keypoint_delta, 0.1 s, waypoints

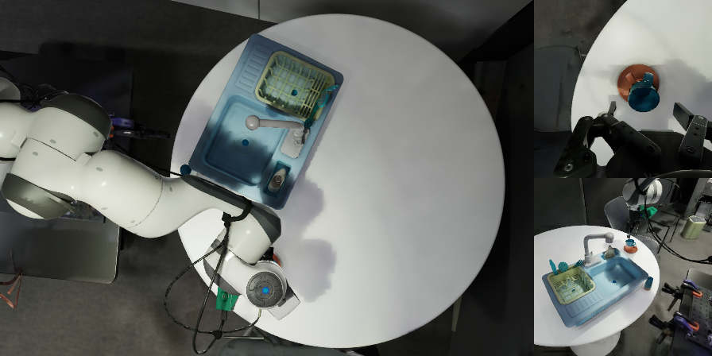R -4 1406 -132, 0 100 0, 11 0 99, 84. Camera 1516, 0 100 7, 100 0 0

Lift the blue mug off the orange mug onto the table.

R501515503500499500500499500
